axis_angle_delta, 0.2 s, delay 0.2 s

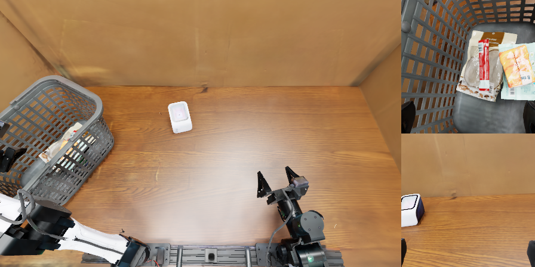R 240 -201 188, 97 23 -4, 22 -96 -17, 101. L 283 597 321, 67 4 -74, -32 -88 -34, 86. Camera 31 38 858, 47 1 -88, 0 -100 -1

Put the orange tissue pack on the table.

right position: 0.0 0.0 0.0
left position: 4.6 -4.7 -9.7; rotation: -0.73 0.65 0.22 25.0; gripper: 8.5
